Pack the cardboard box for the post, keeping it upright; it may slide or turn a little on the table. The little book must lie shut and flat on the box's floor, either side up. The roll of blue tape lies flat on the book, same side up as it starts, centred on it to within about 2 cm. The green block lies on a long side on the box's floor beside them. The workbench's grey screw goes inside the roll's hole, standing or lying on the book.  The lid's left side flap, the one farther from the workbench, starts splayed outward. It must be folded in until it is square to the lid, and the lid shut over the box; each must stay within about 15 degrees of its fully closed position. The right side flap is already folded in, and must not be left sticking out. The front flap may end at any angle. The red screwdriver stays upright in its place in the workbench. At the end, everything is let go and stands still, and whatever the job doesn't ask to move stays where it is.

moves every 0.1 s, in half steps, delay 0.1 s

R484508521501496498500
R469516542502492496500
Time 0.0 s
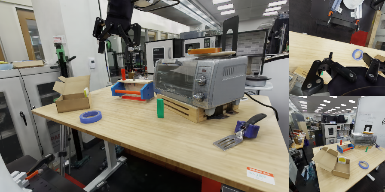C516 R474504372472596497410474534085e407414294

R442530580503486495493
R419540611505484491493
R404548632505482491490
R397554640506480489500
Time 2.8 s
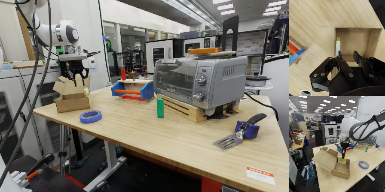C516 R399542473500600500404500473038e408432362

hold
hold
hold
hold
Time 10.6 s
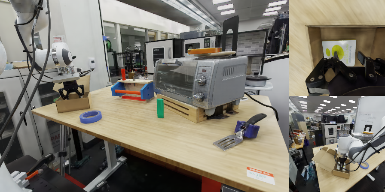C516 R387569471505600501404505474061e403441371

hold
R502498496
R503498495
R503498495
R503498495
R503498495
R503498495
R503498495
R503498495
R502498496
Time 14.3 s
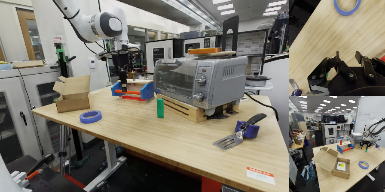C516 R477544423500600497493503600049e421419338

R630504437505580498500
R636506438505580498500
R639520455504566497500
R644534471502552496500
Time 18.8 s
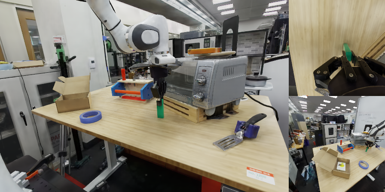C516 R513558410500600500545500589016e434428349

R503498504500500500485
R502498501500500500485
hold
hold
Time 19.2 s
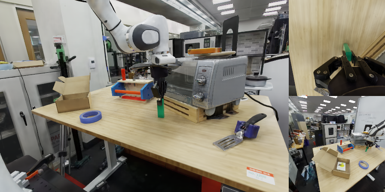C516 R514558410500600500545500589016e434428348

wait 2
R496470500
R492444503
R450418517502492501490
R408402529502486501490
R361400542502482501490
R328406548504480500490
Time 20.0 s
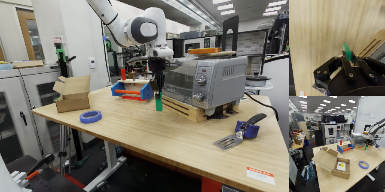C516 R508547417501600503540497592016e430424345

R311420546504478500490
R310430540504476500490
R312444535504476500490
R317452535504478500490
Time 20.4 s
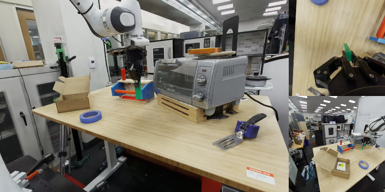C516 R486538428500600507528494596016e423419338

R319466536503478499490
R321476540503478499490
R322486542504478497490
R327492545506480497490
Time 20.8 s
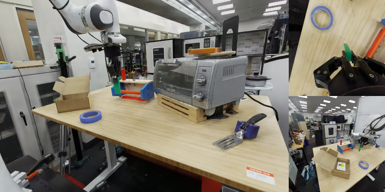C516 R459533438498600509515491598016e417417333

R330496549507480495490
R334498551507480495490
R334498553507478495490
R337500557509478496490
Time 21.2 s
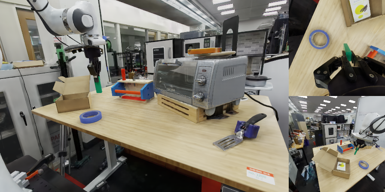C516 R428532448497599512501488599016e412417334

R340502565509480496490
R342506573507480495490
R342506578507480495490
R340508581507480495490
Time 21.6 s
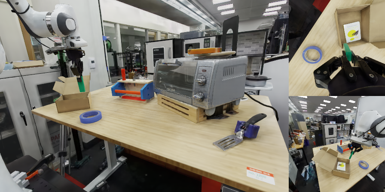C516 R406532455495599516490484598016e408418337

R347508580507480495490
R355508578507482495490
R386508567507486495490
R412508556505490496490
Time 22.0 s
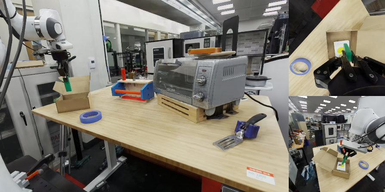C516 R380532466493598519477480595016e403422346

R451506538505496496490
R478504525
R494502512
R499500506
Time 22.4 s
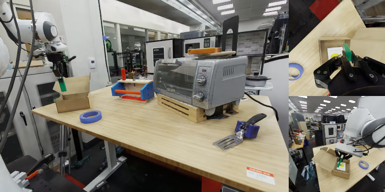C516 R374533470493598519474479594016e401424350

hold
hold
hold
hold
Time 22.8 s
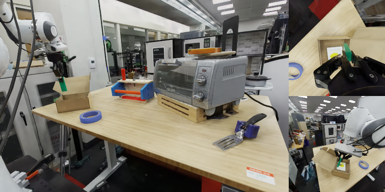C516 R374533471494598520475479595016e401424350

hold
hold
hold
hold
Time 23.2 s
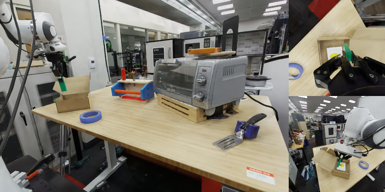C516 R374533471495598520475479595016e401424350

hold
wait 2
R499526502504498502490
R499552506510500503490
R501588507518500505490
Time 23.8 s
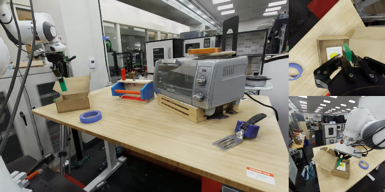C516 R374534472494597523475477594016e401425352

R503614506521500507490
R504608502518500505490
R504592500512500504490
R504566502506500501490
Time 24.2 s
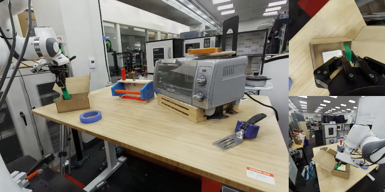C516 R374549474492595531476468592016e400428356

R503550504
R501528503
R500512500
hold
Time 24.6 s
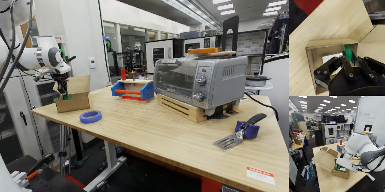C516 R374557474492594533477466591016e399432361

R502496501
R502496501500498500514
R503496499500500500508
R503496499500498500507
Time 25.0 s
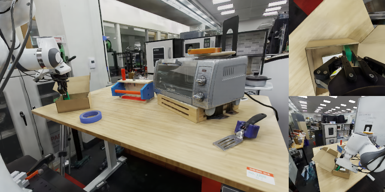C516 R373557475492594533477466591019e399432361

hold
hold
hold
hold
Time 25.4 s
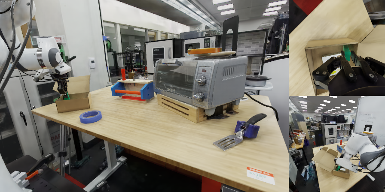C516 R374557475492594533476466591023e399432361

hold
hold
hold
hold
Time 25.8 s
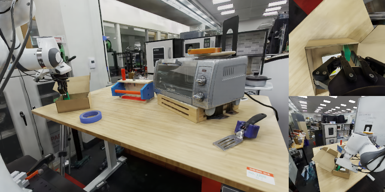C516 R374557475492594533475466591023e399432361

hold
R501500489493502501507
R502504479486502497507
R504510471479500496512
